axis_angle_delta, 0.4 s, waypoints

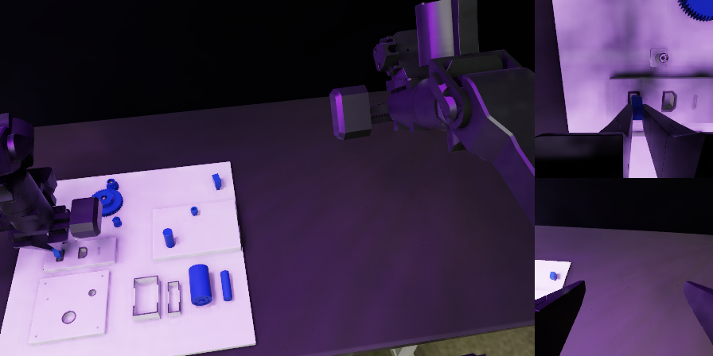R 349 -249 281, 78 2 -63, 2 -100 -1, 85. L 381 268 47, 10 -1 -100, -5 -100 0, 6. Camera -121 13 706, 65 -14 -75, -21 -98 0

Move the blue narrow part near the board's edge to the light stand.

right position: 0.0 0.0 0.0
left position: 0.1 0.1 -1.2; rotation: -0.29 0.65 -0.70 0.3; gripper: 0.0
